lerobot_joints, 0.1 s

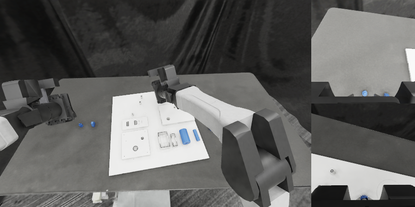R joints 19 135 108 -14 0 0, 572 -47 40, 71 26 -66, 34 -94 0, 12. L joints 10 103 74 -16 0 0, 459 328 94, 70 12 -70, 17 -99 0, 38. Camera 157 -11 544, 61 -2 -79, -6 -100 -2
{"right_j1.pos": 19.5, "right_j2.pos": 135.2, "right_j3.pos": 108.3, "right_j4.pos": -14.3, "right_j5.pos": -0.4, "right_j6.pos": -0.3, "right_grip.pos": 16, "left_j1.pos": 9.7, "left_j2.pos": 103.1, "left_j3.pos": 74.1, "left_j4.pos": -15.7, "left_j5.pos": 0.3, "left_j6.pos": -0.1, "left_grip.pos": 51}

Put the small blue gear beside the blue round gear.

{"right_j1.pos": 18.6, "right_j2.pos": 131.1, "right_j3.pos": 110.9, "right_j4.pos": -22.4, "right_j5.pos": -0.1, "right_j6.pos": 0.0, "right_grip.pos": 0, "left_j1.pos": 9.7, "left_j2.pos": 103.1, "left_j3.pos": 74.1, "left_j4.pos": -15.7, "left_j5.pos": 0.3, "left_j6.pos": -0.1, "left_grip.pos": 51}
